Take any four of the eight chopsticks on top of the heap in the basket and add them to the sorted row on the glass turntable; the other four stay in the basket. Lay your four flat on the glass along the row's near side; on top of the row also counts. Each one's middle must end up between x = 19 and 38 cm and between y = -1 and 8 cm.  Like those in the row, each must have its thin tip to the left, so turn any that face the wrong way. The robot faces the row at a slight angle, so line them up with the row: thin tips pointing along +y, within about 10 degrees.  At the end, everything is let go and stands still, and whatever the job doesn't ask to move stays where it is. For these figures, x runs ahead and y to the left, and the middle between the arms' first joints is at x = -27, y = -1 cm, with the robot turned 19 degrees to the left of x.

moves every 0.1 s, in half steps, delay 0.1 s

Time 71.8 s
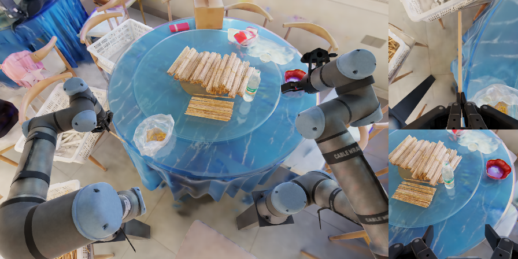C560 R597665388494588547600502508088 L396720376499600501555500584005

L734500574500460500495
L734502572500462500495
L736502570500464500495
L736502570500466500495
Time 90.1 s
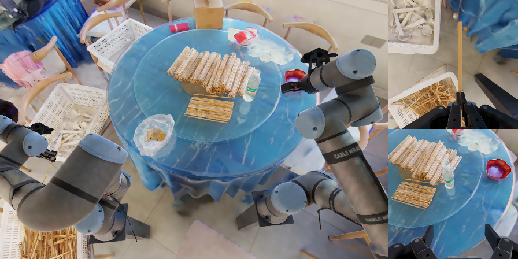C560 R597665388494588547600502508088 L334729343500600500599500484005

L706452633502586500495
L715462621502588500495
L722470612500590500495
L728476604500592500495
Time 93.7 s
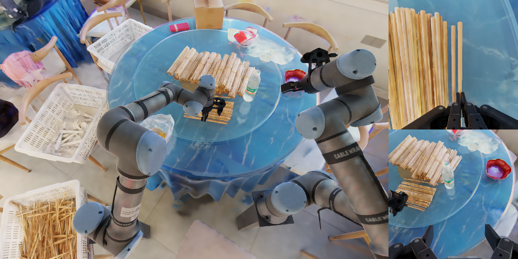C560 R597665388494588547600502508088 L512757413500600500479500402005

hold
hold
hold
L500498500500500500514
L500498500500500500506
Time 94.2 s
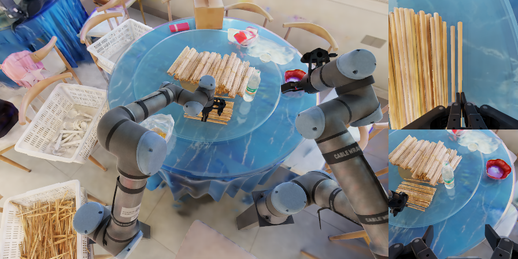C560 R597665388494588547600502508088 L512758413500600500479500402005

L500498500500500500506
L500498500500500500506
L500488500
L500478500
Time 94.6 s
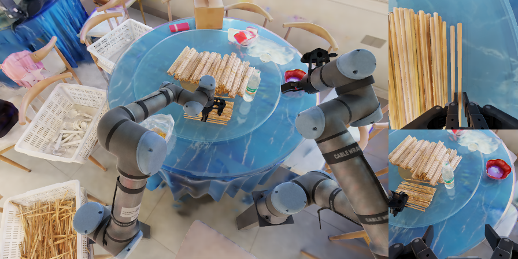C560 R597665388494588547600502508088 L512758412500600499479499402011

L500448500
L498420502
L488378499
L480344495
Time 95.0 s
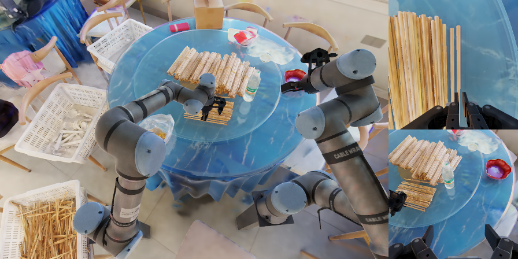C560 R597665388494588547600502508088 L512753412500600499479499402010

L449320487
L421308479502496500500
L378338465502490500505
L341372452502486500505
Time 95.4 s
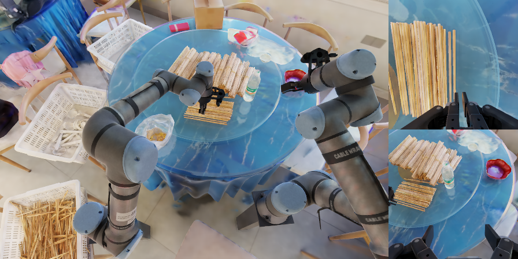C560 R597665388494588547600502508088 L507733411500600499480499402010

L307420440500478500505
L288454435500472500505
L276476430500464500500
L270490428502460500500
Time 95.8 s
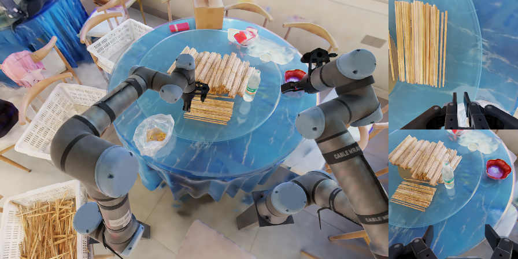C560 R597665388494588547600502508088 L486721404500600500488500401016

L268496428502452500500
L268500426502448500500
L266500426500442500500
L266500426500438500500
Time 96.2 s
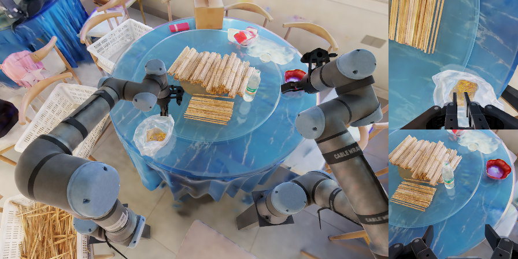C560 R597665388494588547600502508088 L458720396500600500506500400016

L266500426500434500500
L268502426500432500500
L268502424500428500500
L268502422500426500500
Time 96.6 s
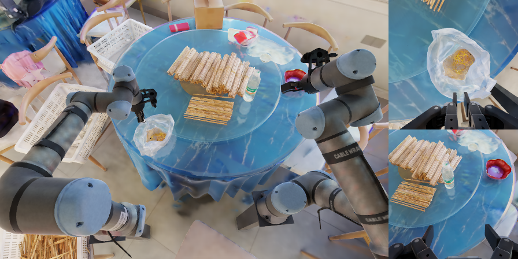C560 R597665388494588547600502508088 L430720387500600500533500405016

L268504420500424500500
L271504418500424500500
L271506416500422500500
L273508412500422500500
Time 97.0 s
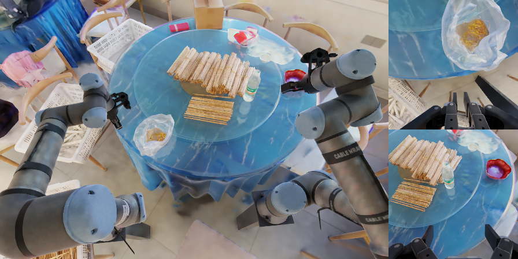C560 R597665388494588547600502508088 L402720378500600500560500420016

L273510408500422500500
L275514404500422500500
L278518396500422500500
L282520391500424500500
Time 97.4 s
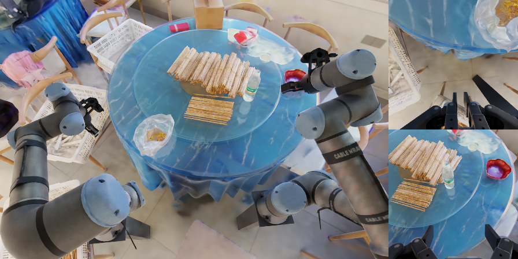C560 R597665388494588547600502508088 L374721368500600500583500444016

L287526381502426500500
L293532373502428500500
L304540360502432500500
L313548348500434502500
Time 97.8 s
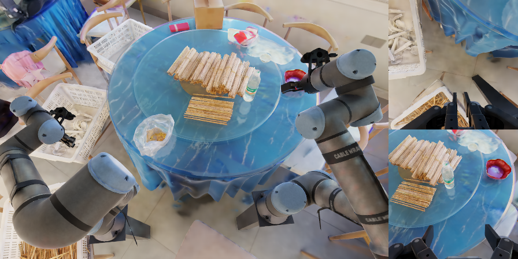C560 R597665388494588547600502508088 L348724354500600500596500472016

L328556335500438500500
L340564326500442500500
L355572313500448500500
L370576306500452500500
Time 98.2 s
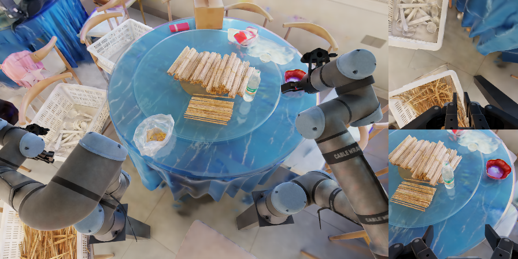C560 R597665388494588547600502508088 L327730336500600501600500498016

L384582299500458500500
L394584295500464500500
L406590292500472500500
L413594290500478500500
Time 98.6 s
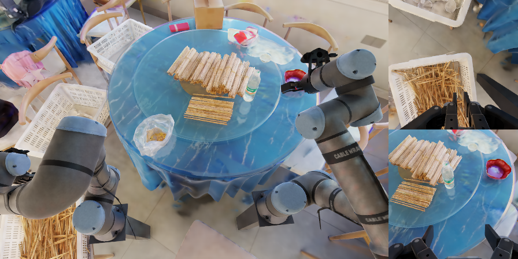C560 R597665388494588547600502508088 L312740312500600501599500516016

L423604291500484500500
L429610291500490500500
L438624298
L446634302
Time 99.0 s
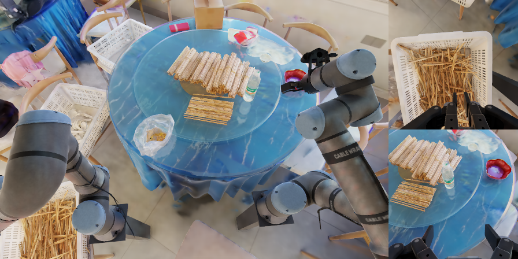C560 R597665388494588547600502508088 L301752287500600501597500524016

L461654317
L474672332
L484692361
L493708385
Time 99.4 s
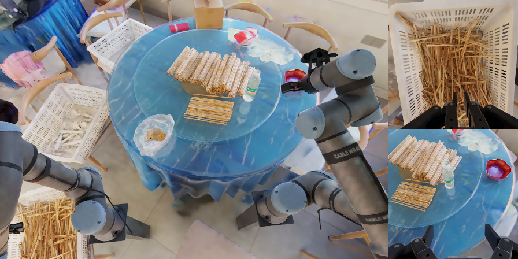C560 R597665388494588547600502508088 L295769265500600501597500524016

L497704418
L502696442
L502666464
L503638478
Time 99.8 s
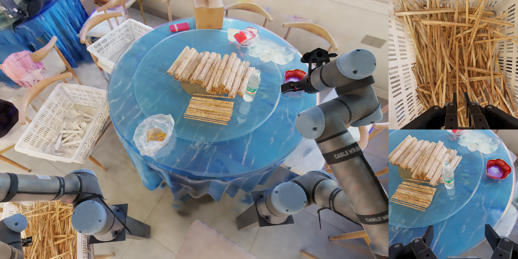C560 R597665388494588547600502508088 L294793254500600501597500524016

L501604486
L500578492
L500552494
L500532496
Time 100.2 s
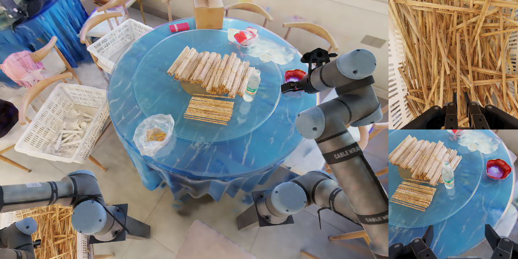C560 R597665388494588547600502508088 L295807252500600501597500524016

L500518496
L500508496
L500504496
hold
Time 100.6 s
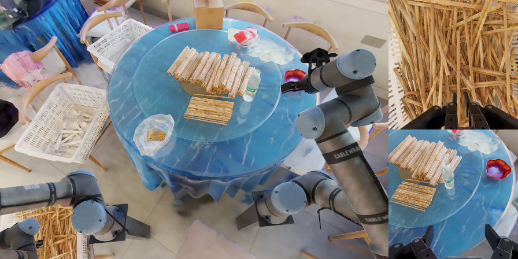C560 R597665388494588547600502508088 L295810252500600501597500524016

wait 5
L500504502
L500510502
L500528502
L500544502
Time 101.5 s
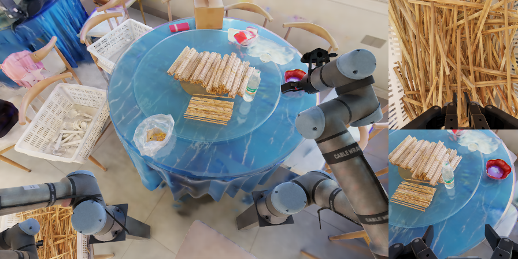C560 R597665388494588547600502508088 L295811251500600501597500524016

L500550502
L500552502
L500542502
L500532502
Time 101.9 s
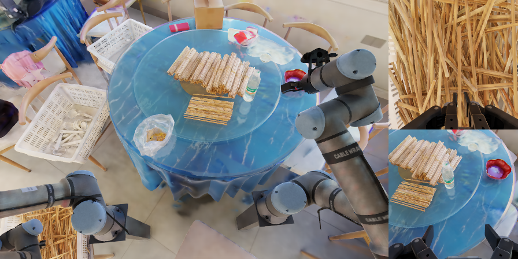C560 R597665388494588547600502508088 L295816251500600501597500524016

L500524502
L500520502
L500514502
L500508502
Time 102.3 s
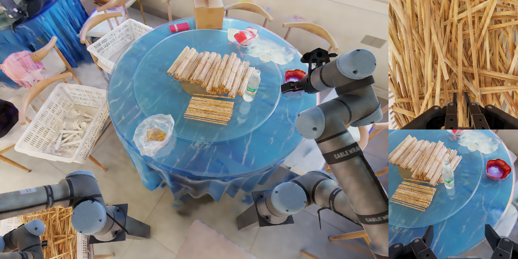C560 R597665388494588547600502508088 L295819251500600501597500524016

L500504502500500500484
L500502502500500500484
L500502502500500500484
hold
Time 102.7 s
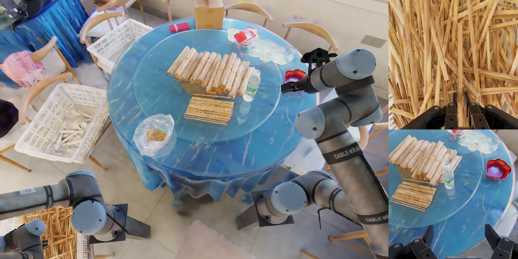C560 R597665388494588547600502508088 L295820251500600501597500525010

L500500500500500500495
L500500500500500500495
L500500500500500500495
L500492500
L500482500
L502456502
L502432504
L503396512
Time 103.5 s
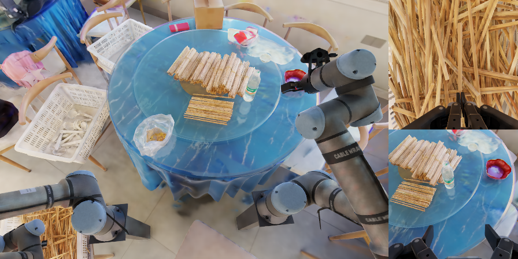C560 R597665388494588547600502508088 L295818251500600500597500525005

L505368520
L510338541
L513318557
L519310583
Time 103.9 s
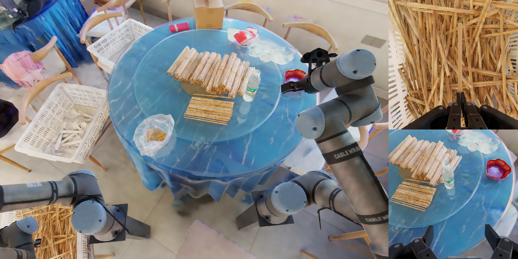C560 R597665388494588547600502508088 L295804254500600500597500525005

L522308604
L528320626
L531330644
L535350654
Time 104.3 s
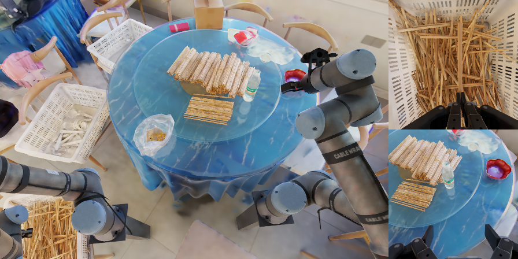C560 R597665388494588547600502508088 L296781265500600500597500525005

L534366658
L531392646
L526412630
L522436602
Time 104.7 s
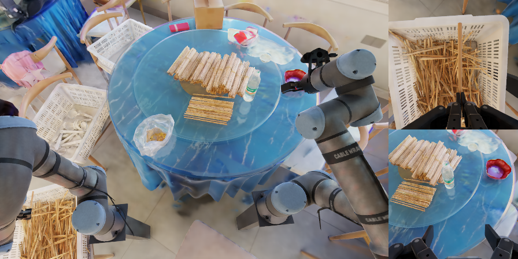C560 R597665388494588547600502508088 L300765284500600500597500525005

L517454577
L511470549
L506482528
L503490514
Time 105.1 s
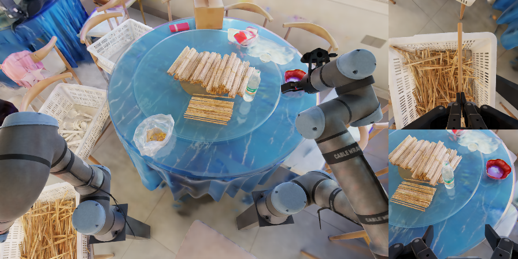C560 R597665388494588547600502508088 L302759294500600500597500525005

L502494506
L502496502
hold
hold
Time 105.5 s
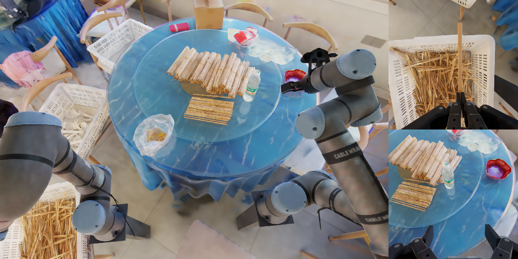C560 R597665388494588547600502508088 L303758296500600500597500525005

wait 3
L504496506
L507490514
L520472541500502500495
L532456564
L550432599500510500495
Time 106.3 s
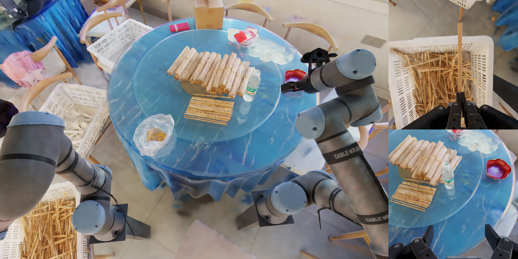C560 R597665388494588547600502508088 L304756297500600500597500524005

L564414626500514500495
L583398651500524500495
L596390666500532500495
L612388675500542500495
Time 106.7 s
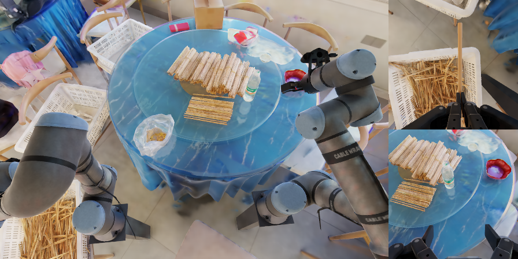C560 R597665388494588547600502508088 L311747311500600500598500519005

L621388680500550500495
L636394677500558500495
L648402673500564500495
L664416664500572500495
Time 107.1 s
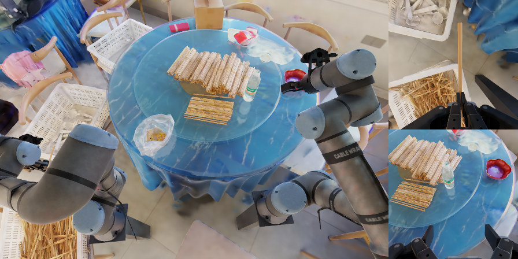C560 R597665388494588547600502508088 L324734332500600500600500499005

L679428657500576500495
L694442644500582500495
L706454633500586500495
L715464619500590500495
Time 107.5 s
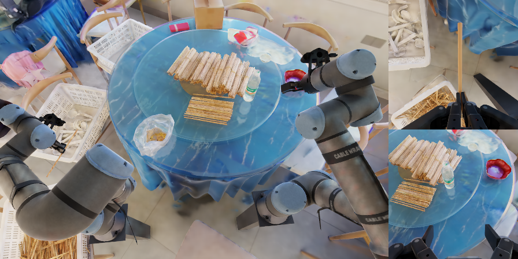C560 R597665388494588547600502508088 L345725352500600500595500468005

L722472610500592500495
L728478600500592500495
L731482594500594500495
L735488586500592500495
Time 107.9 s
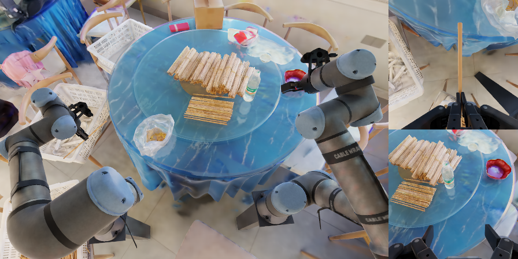C560 R597665388494588547600502508088 L371721366500600500576500436005

L737490583500592500495
L740494577500590500495
L740496575500588500495
L740498571500584500495
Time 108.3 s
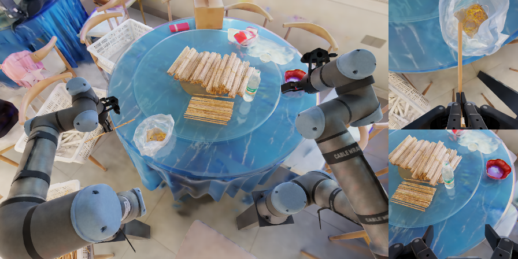C560 R597665388494588547600502508088 L398720376500600500547500412005

L742498569500582500495
L742500569500576500495
L744500567500572500495
L744500567500564500495
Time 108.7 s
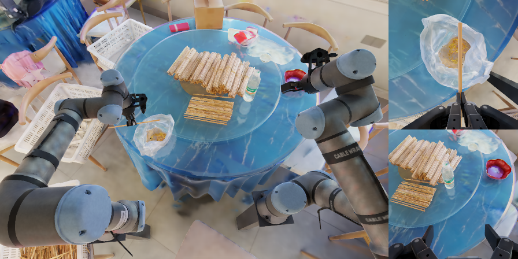C560 R597665388494588547600502508088 L427720385500600500514500401005

L744500567500556500495
L744502567500548500495
L744502567500540500495
L745502565500528500495
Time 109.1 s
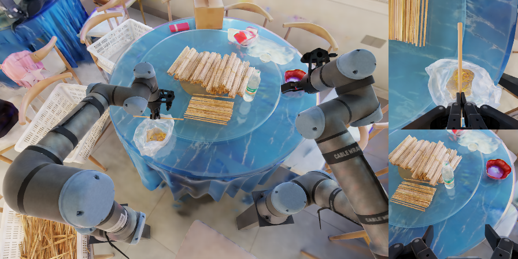C560 R597665388494588547600502508088 L456720394500600500490500401005

L745502565500520500495
L743514563500512500495
L741524563500506500495
L711562555
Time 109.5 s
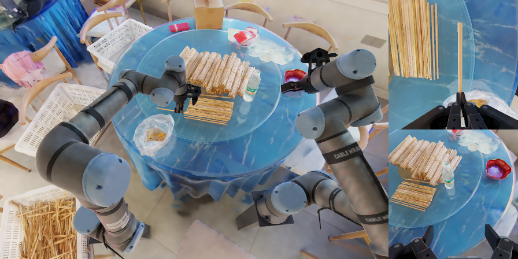C560 R597665388494588547600502508088 L484720402500600500480500402005

L682598545
L632642532
L591674522
L555674511
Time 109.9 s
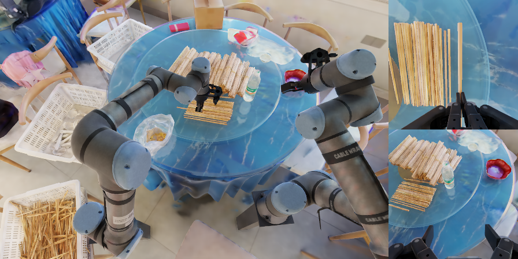C560 R597665388494588547600502508088 L506730408500600500479500402005

L534666504
L518636499
L510606497
L506576496
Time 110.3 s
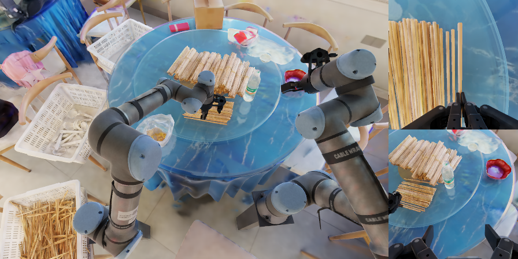C560 R597665388494588547600502508088 L511749410501600500479500402005

L504554496
L504534496
L504522496
L504514496
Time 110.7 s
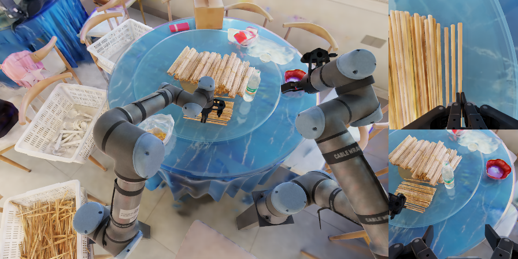C560 R597665388494588547600502508088 L512756410501600500479500402005

L502508496
L502506496
L502504496
L502504496
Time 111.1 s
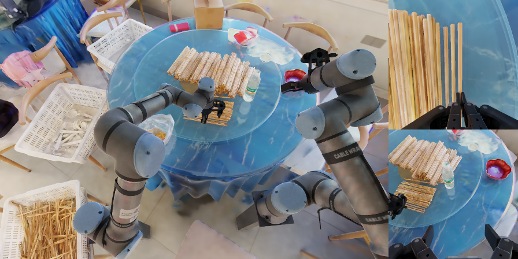C560 R597665388494588547600502508088 L512757410500600500479500402005

hold
hold
hold
hold
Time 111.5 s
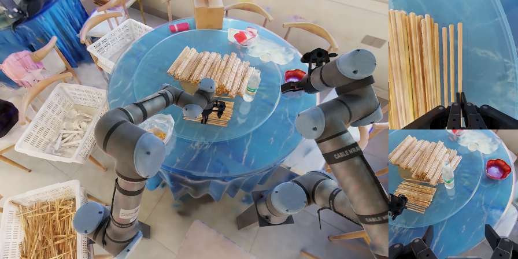C560 R597665388494588547600502508088 L512758409500600500479500402005

hold
L500498502500500500514
L500498502500500500506
L500498502500500500506
L500496502500500500506
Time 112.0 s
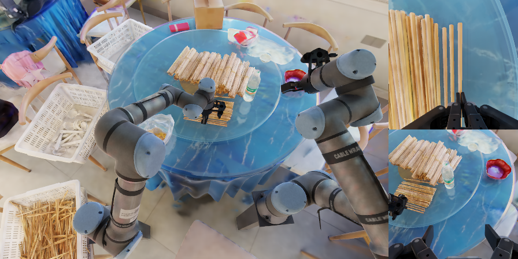C560 R597665388494588547600502508088 L512758409500600500479500402009

L500486502
L500478502
L498450500
L496422500
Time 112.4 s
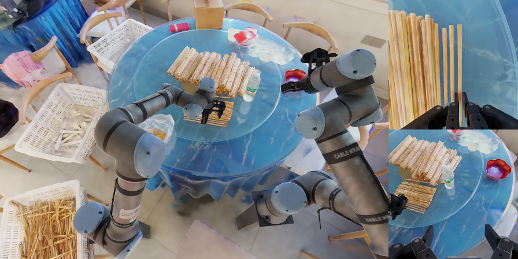C560 R597665388494588547600502508088 L512757409500600499479500402010

L488380497
L478346495
L451322487502498500500
L423308479502494500500
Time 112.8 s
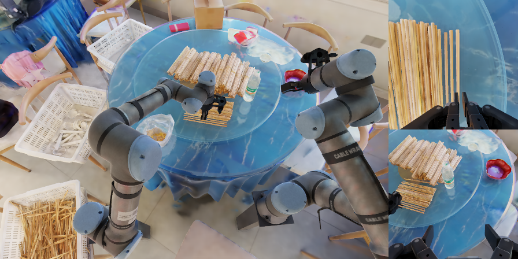C560 R597665388494588547600502508088 L511745409500600499479499402010

L380336467502488500505
L344370456500482500505
L311416444500474500505
L291452437500468500505
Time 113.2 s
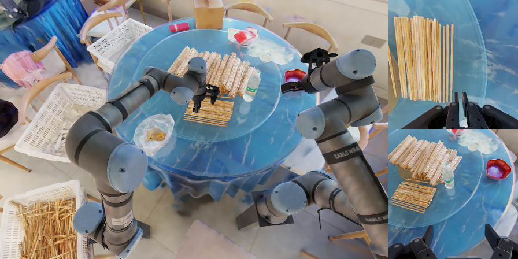C560 R597665388494588547600502508088 L498724406500600500483500401013

L280476433500460500500
L274488430500454500500
L272496430500446500500
L270498430500440500500
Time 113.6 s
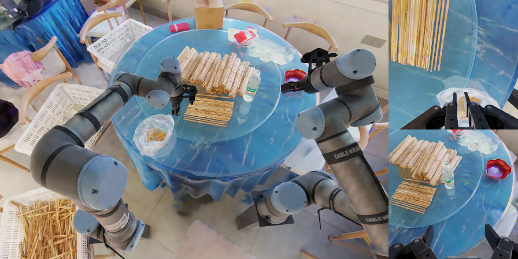C560 R597665388494588547600502508088 L472720398500600500499500400016

L270500430500434500500
L270500428502430500500
L270502428502426500500
L270502428502424500500
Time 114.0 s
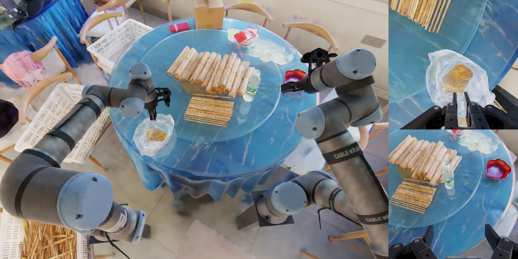C560 R597665388494588547600502508088 L444720390500600500525500403016

L270502428500420500500
L270502428500418500500
L272504424500416500500
L272504422500414500500
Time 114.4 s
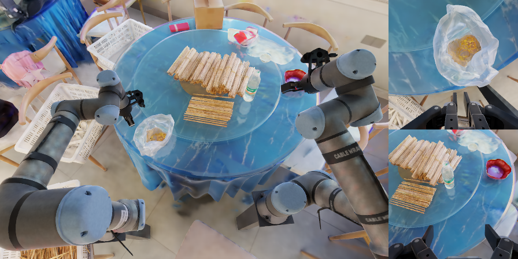C560 R597665388494588547600502508088 L416720382500600500555500416016

L275506418500414500500
L275508416500414500500
L277510412500414500500
L277514408500414500500
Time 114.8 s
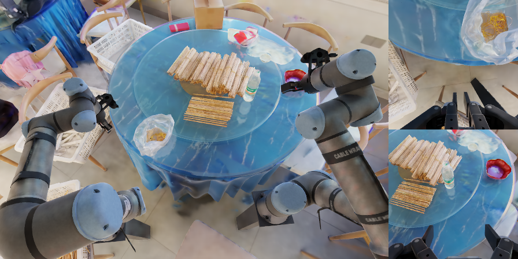C560 R597665388494588547600502508088 L389720373500600500581500441016

L282516401500416500500
L284520395500418500500
L289526385500422500500
L295530377500424500500
